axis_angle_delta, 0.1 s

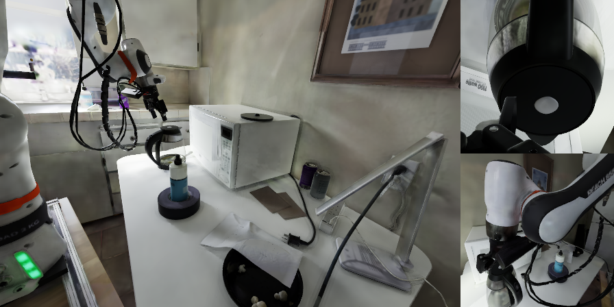R 524 359 258, 30 0 -95, -6 100 -2, 88. Camera 72 -521 460, 70 61 -37, 67 -74 6

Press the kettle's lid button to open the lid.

position: 4.2 2.8 -2.3; rotation: 0.38 -0.85 -0.36 2.7; gripper: 8.8
